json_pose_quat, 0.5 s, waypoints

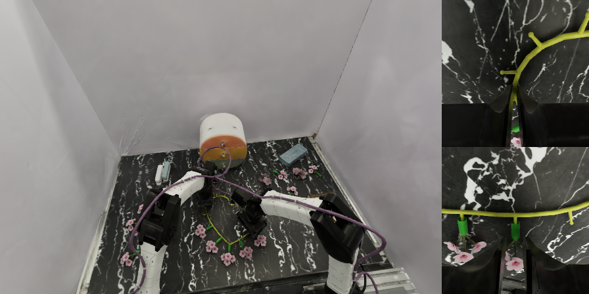R 244 -83 32, 10 6 -99, 53 -85 0, 22. L 373 109 17, 14 0 -99, 3 -100 0, 5. Camera -93 58 892, 69 -4 -72, -8 -100 -3
{"right": {"position": [0.244, -0.083, 0.032], "rotation": [0.016, -0.960, -0.274, -0.059], "gripper": 0.022}, "left": {"position": [0.373, 0.109, 0.017], "rotation": [0.000, 0.998, 0.015, 0.068], "gripper": 0.005}}

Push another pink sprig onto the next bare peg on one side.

{"right": {"position": [0.305, -0.115, 0.098], "rotation": [0.062, -0.939, -0.303, -0.150], "gripper": 0.029}, "left": {"position": [0.372, 0.110, 0.015], "rotation": [-0.003, 0.998, 0.017, 0.067], "gripper": 0.000}}
